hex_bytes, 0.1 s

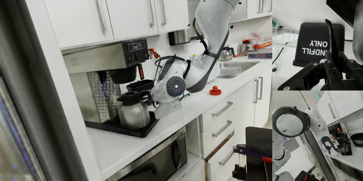R 26 298 775, -25 43 87, -94 10 -32, 16. Camera 418, -5 29 96, 98 18 0

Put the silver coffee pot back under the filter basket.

7FE8047FF8008008009A1
